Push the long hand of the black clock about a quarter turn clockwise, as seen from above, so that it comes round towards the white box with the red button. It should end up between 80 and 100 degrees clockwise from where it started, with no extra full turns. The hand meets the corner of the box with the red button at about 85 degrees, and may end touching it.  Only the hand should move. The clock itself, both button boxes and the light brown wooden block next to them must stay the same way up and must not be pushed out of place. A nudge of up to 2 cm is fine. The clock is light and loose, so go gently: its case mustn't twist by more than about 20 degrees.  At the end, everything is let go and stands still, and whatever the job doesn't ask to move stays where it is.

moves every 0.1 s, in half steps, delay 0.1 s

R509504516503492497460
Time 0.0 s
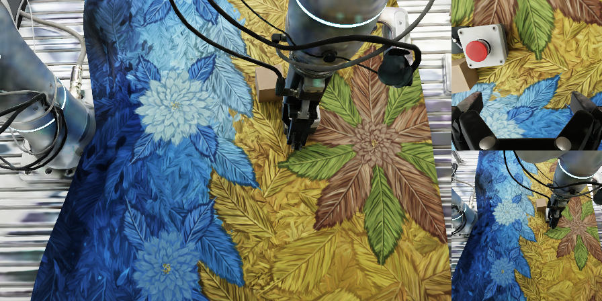C569 R521666321494600500508500600091e422510323

R515510532505484496460
R522522555509474495460
R528530574512464495460
R534540584513460494460
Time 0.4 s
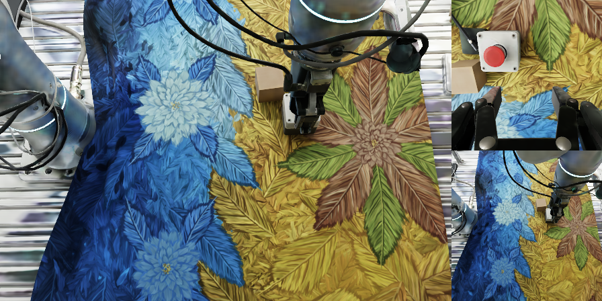C569 R527670332499600507485493599039e427511323

R541544592516458491460
R538554595516456491469
R538560595516454491484
R533564589516456494494
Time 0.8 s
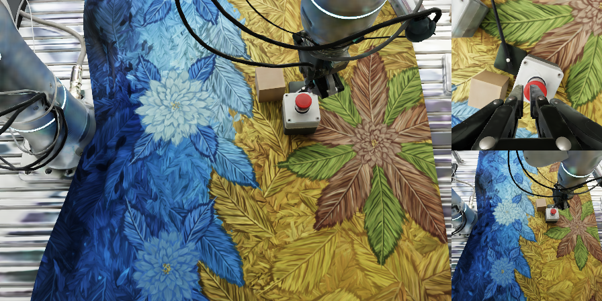C569 R535679350502598518451485586000e440516323

R532566581514460495500
R530564570513464494500
R523562562513468494500
R511554546511476498500
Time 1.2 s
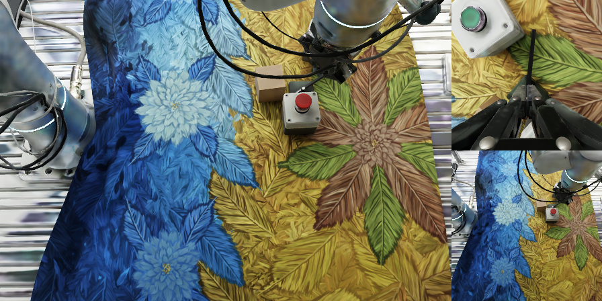C569 R541691363501596527429482568000e453523321

R508546533510482499500
R509532522506488498500
R503524513504492499500
R499512508
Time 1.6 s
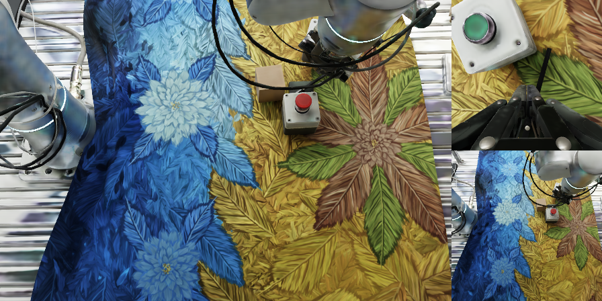C569 R542697367500595531423480561000e459527319

R501504502
R504500499
hold
hold
hold
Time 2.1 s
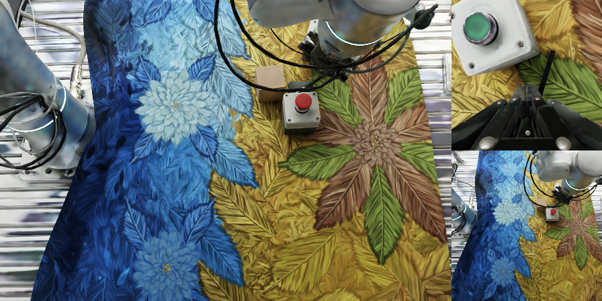C569 R542697367500595531423480561000e461528319

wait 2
R501508504
R501516507
R498526510
R496532511
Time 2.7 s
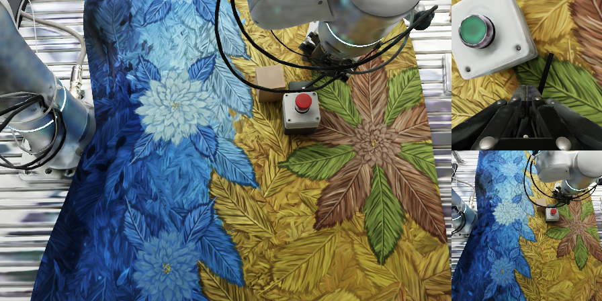C569 R543699368500595531423480561000e462529319

R497530505
R498526501
R503516495
R506508489
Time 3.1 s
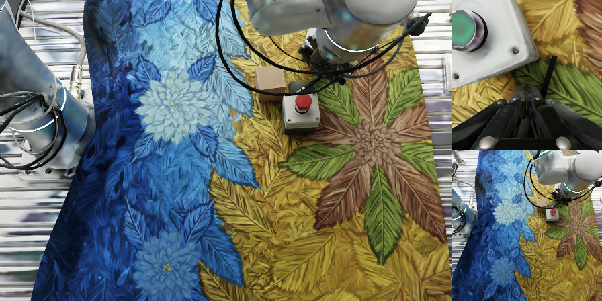C569 R543704369500595531423480561000e465531320

R506502489
R504500489
R502502490
R501502489
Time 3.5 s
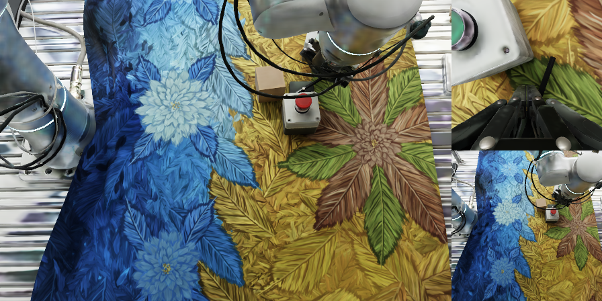C569 R544704368500595531423480561000e466532319

R501502489
R501502489
R499502487497504503500
R499502487494510505500
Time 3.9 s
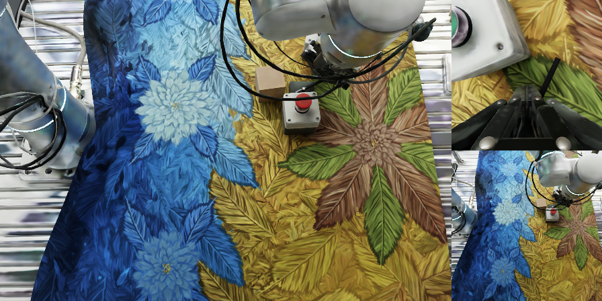C569 R544704366500595531424480562000e466532319

R501500489492512507500
R501498492492510507500
R504498489492512507500
R504498489492514509500
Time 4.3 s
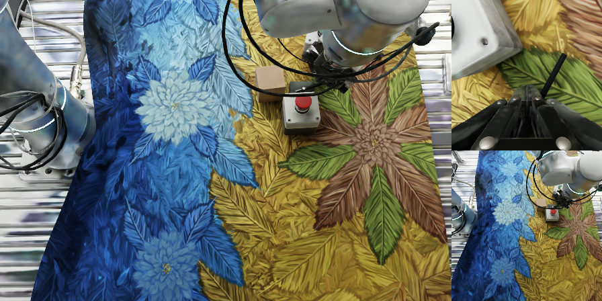C569 R544705364497596526432479570000e466532322

R502498487492514509500
R508496488491514508500
R505496488491514508500
R508496491491514508500
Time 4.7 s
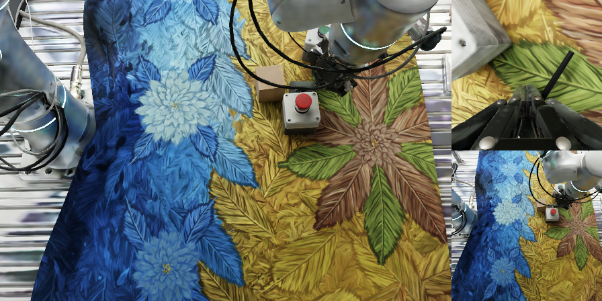C569 R543705362493597522442478578000e467532326

R509496489489516509500
R511498488489516509500
R511498488489516509500
R508500485489518509500
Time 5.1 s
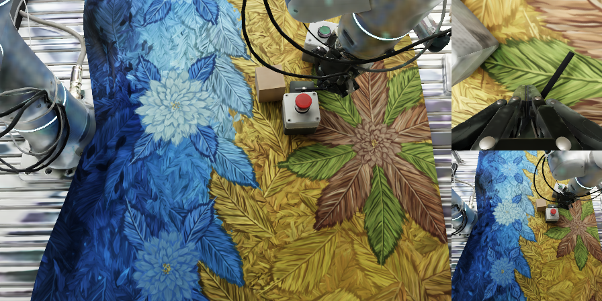C569 R544704359487598515455481587000e468533330

R509500486489518509500
R507500486489518512500
R507500486489518512500
R512500487489518509500
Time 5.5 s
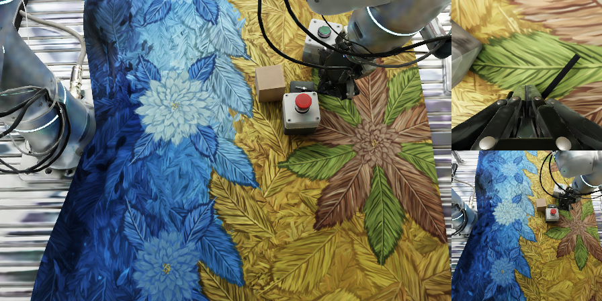C569 R545704357481598510470484594000e470535333

R509500486488518511500
R507500486489520512500
R509500486491520511500
R510498484488520511500
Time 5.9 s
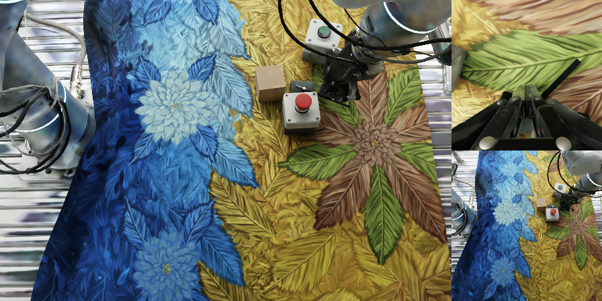C569 R545704354474596507483489598000e473538335

R508500482488520511500
R512500484489518512500
R511500479492516509500
R514500480494512505500
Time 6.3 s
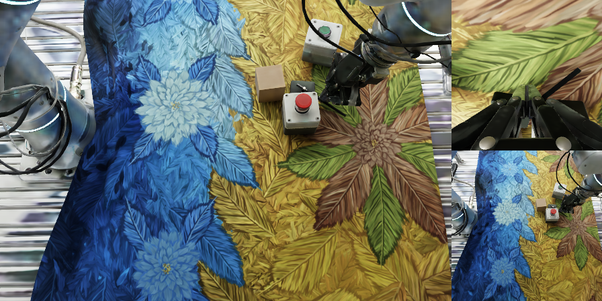C569 R546704350467594503498496600000e477542337

R506500479497506503500
R504502480
R498500480
R497500479
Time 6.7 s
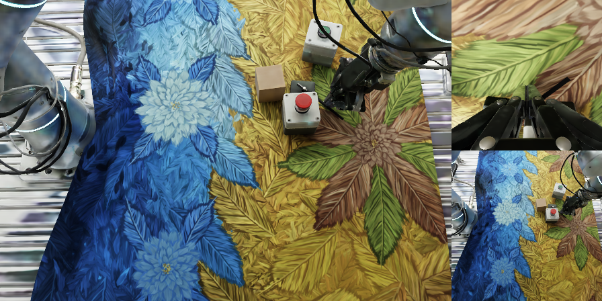C569 R546704348466594503500496600000e478543336

R497500481
R497500484
R497500487
R496498490
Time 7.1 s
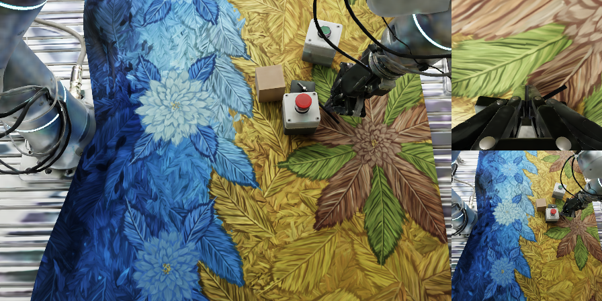C569 R546704345466594504500496600000e478543336

R498498491
R499498493
R499500496
R499500496
R499498496
hold
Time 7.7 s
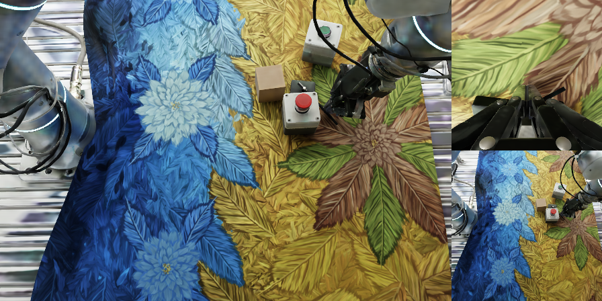C569 R546704345466594503500496600000e478543335

hold
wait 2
R497500497
R495500494
R495500494
